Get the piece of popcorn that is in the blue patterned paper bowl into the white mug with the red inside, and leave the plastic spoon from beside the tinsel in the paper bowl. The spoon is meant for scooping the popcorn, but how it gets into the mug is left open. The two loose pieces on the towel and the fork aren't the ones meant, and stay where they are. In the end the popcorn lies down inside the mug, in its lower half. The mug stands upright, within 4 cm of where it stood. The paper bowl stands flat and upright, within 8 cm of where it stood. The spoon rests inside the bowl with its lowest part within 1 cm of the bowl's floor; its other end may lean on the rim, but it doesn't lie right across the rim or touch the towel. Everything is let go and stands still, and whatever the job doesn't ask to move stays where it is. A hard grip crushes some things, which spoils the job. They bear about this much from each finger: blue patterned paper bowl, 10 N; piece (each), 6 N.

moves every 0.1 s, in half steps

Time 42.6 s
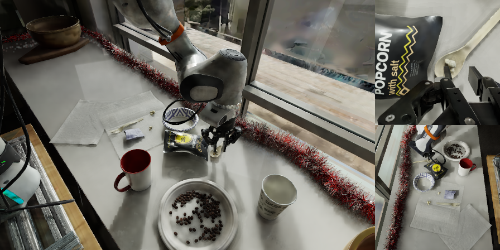C542 R531640375500600499600500500035e444498362

R492476518490616504510
R498482516490610504500
R500490508490584504500
R502496502492562504500
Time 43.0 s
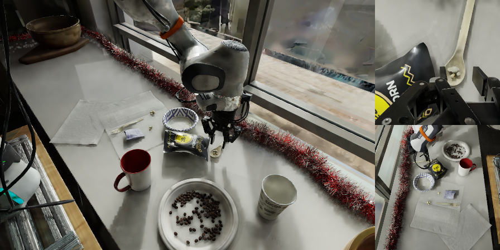C542 R531638378498600497587500450040e441498368

R502498498494538504500
R500498496494520504500
R498496496496510502500
R498494498496506502500
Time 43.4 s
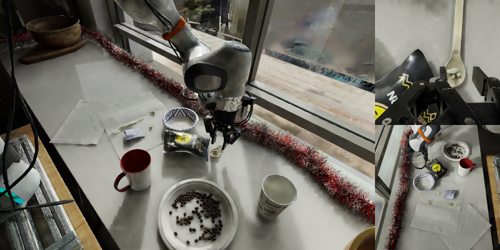C542 R531638378497600496581500441040e441500369

R496492498
R496492498
R496492500
R498496500
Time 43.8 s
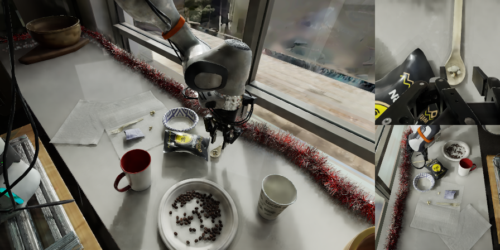C542 R531637378496600495580500440040e440500370

hold
hold
hold
hold
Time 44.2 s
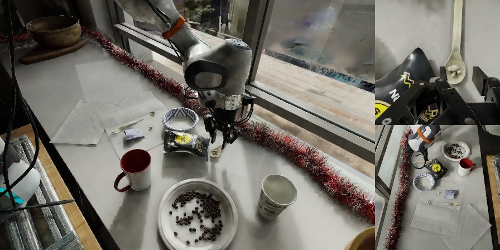C542 R531637378496600494580500439040e440500371

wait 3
R504502508
R510504514
R524512534
R537518550
R547528563
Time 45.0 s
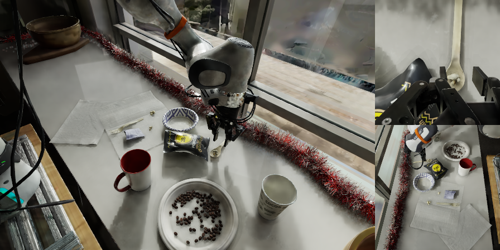C542 R534638382496600494580500440040e441503372

R553536569
R547542557
R541544543
R528540526
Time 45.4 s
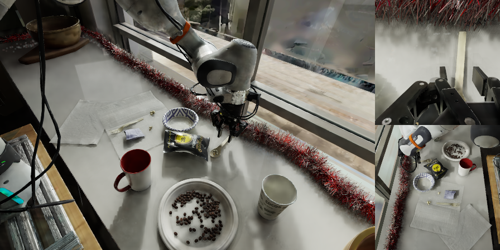C542 R539643390496600493580499440040e444511375

R520536512
R514524506
R510516504
R508508506
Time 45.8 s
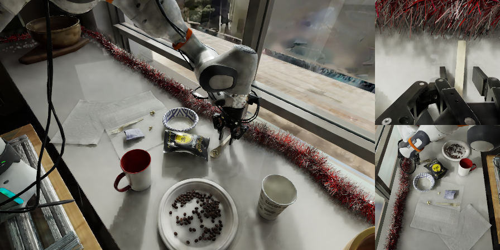C542 R540646391496600493580499440040e445516375

R506506506
R504504506
R502504504
R502502504504502502460
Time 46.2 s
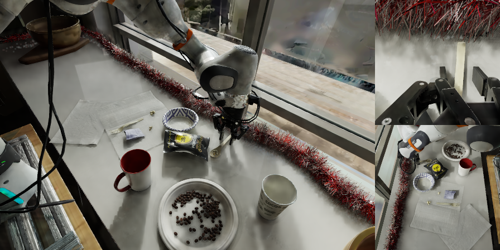C542 R541647391496600493580499440039e445516375

R502502504504502502460
R502502502504502500463
R500504500502500500473
R498504498502500500484
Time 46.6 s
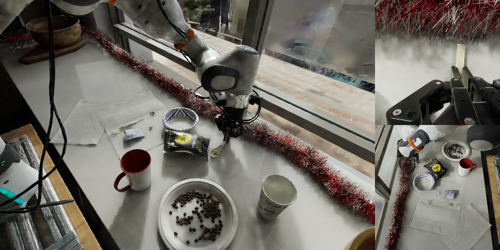C542 R541646391496600494580500439010e446516374

R498504500500500500491
R496504500500500500491
R496504500500500500491
R496504500
R496504500
R496504500
R496504500
R496504500
R496504500
R496504500
R496504500
R496504500
R496504500
R496504500
R496504500
R496504500
R496504500
R496504500
R496504500
R496504500
R496502500
R498500500
R498486500
R500472500
R498440498
R496408496
R486372490
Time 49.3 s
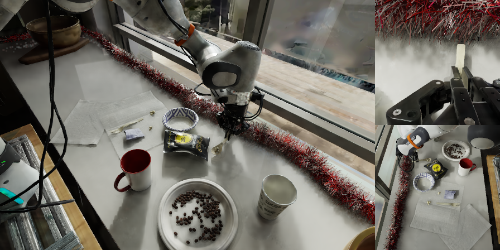C542 R543642393496600496579500439010e445513374

R476346480498496502491
R452344469496486502491
R429354461496474502491
R405382449496454502491
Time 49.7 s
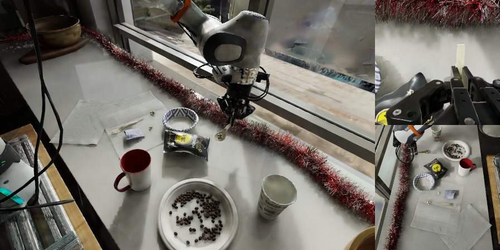C542 R541622390497600495583500445010e440500370

R387408439498436502491
R377434432498418502491
R371452426500406500491
R367462424502396500491
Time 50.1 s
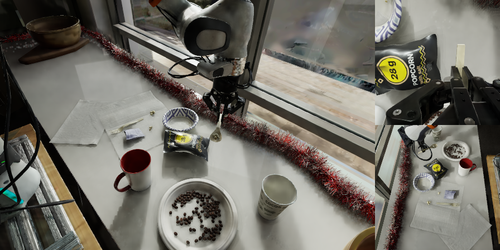C542 R530614383498600492597500475010e432487365

R365468426502392500491
R363470430506390500491
R365470432508388500491
R365474434510388502491
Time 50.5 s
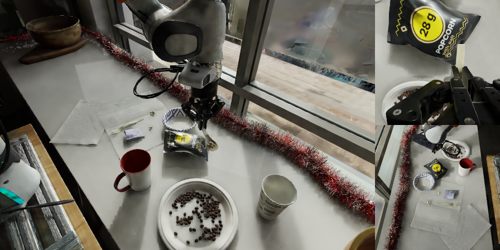C542 R513612372501600492594502535010e421474353

R367476432512388504491
R369478432512388504491
R373480432512388506491
R373480434512388506491
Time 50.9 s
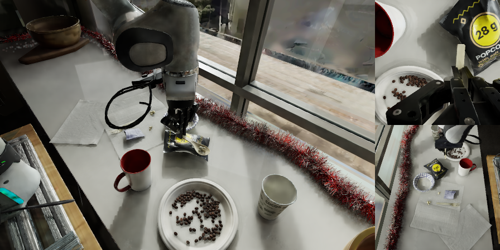C542 R496611362499600496561504579010e413467341

R375482436512388506491
R377484438510390506491
R381484438510390506491
R393486445508404506491
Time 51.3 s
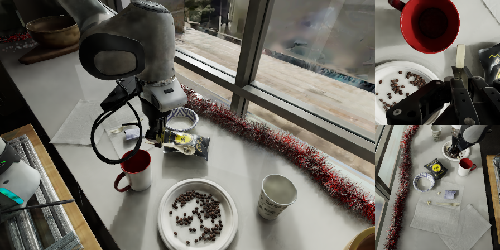C542 R481610353495600497511503599010e404463330

R405486451508416506491
R424488465506438504491
R440488475506452504491
R458490485504470502491
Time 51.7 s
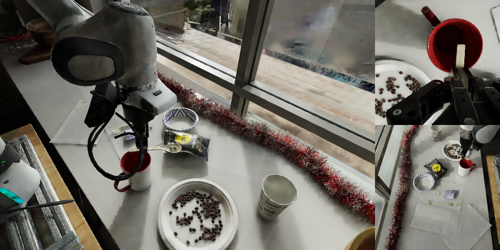C542 R472610348494600497481502598010e397462323

R470492490504482502491
R478494492504490502491
R482494492502492502491
R484494492502494502491
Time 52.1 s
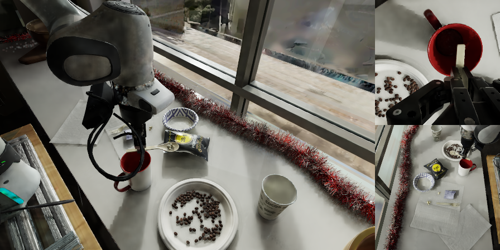C542 R470610348494600497477502597010e396461322

R484494492502494502491
R486494496
R490496498
R494496502
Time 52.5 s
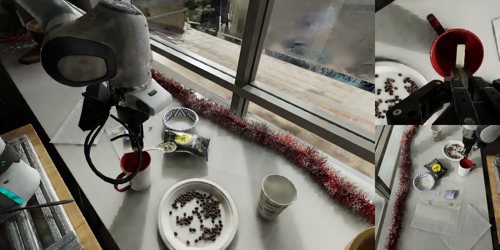C542 R469609346493600498475501597010e394461320

R496498504
R500500504
R502502504
R502504502
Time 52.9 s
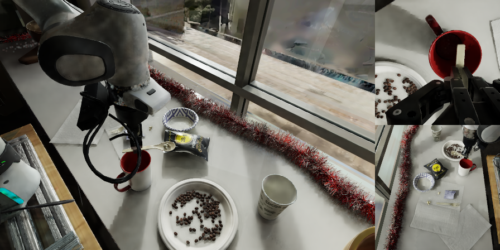C542 R468608347493600498475500597010e393461319

R502504500
R502502500
R504502500
R504502500
R504502500
R504502500
R496502498
R488502496498502504491
R466500490498502508491
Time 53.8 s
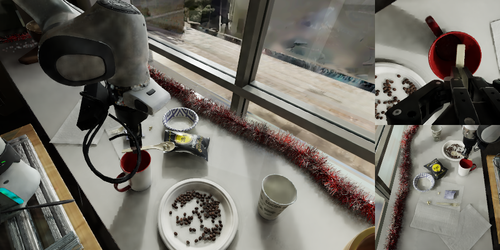C542 R467609347492600498474500597010e393461319

R446496487496502512491
R424492483496502514491
R410486481496502516491
R410486481498502516491
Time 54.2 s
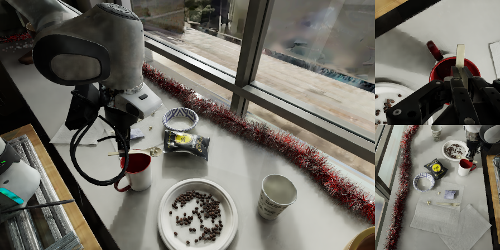C542 R457609344482598494474501597010e391461317

R416488483498502516491
R440496487498502516491
R460506491496502516491
R482516494494502518491
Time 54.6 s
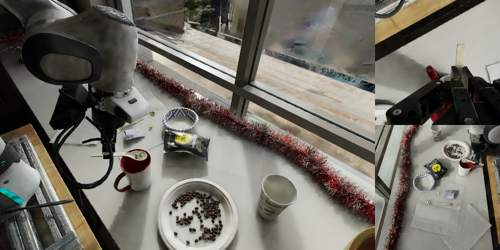C542 R448609342473596493475500597010e389462315

R498526500494502522491
R514528504492500530491
R526526506490498536491
R534524506489498542491
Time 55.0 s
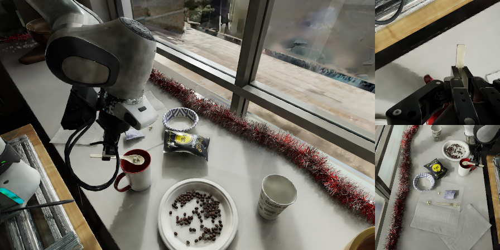C542 R448611343460591491476500597010e398462323

R540522505487498544491
R542522505487498548491
R542524505487498548491
R542526509487498550491
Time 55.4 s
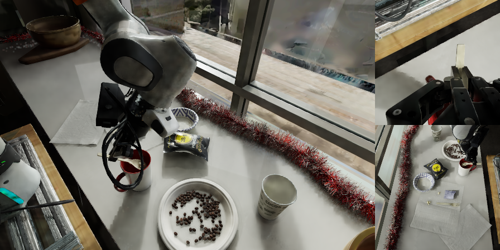C542 R452612343441579485476501597010e414467339

R542528511487498550491
R540530513489498548491
R540532513491500548491
R536530514493502544491
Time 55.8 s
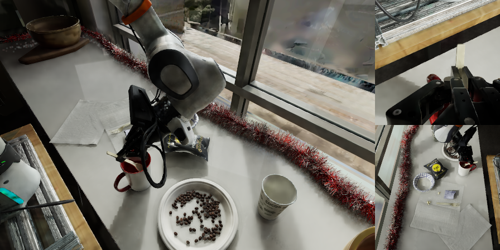C542 R456614343425562478474503597010e429479353

R532528514495502542491
R524524512498502536491
R518520512498504532491
R510514512500504526491
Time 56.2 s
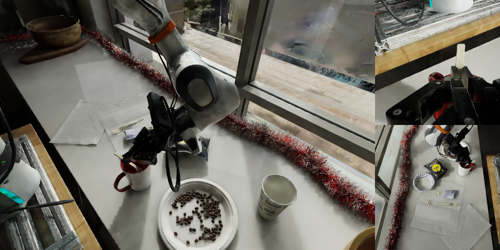C542 R458615343416547475473504596010e439491359

R504508512502504520491
R500494512504504514491
R496480512506506510491
R494452512508506504491
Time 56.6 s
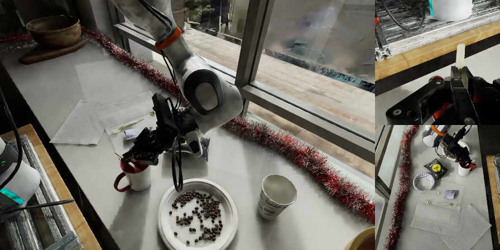C542 R458614343413541474473503596010e442494360

R494428508508504502491
R490402506508504496491
R486384502510504490491
R478388500512502476491
